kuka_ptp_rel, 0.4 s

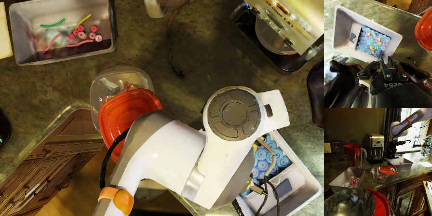R joints -12 0 -13 -125 -2 125 3, 478 -231 140, -3 -2 -100, 45 89 -3, 25. Camera 468 -213 999, 5 16 -99, 6 -99 -16

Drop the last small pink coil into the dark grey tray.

PTP_REL {A1 -2.72, A2 0.72, A3 -3.06, A4 -0.60, A5 0.55, A6 1.36, A7 -6.99}
GRIP(25.7)
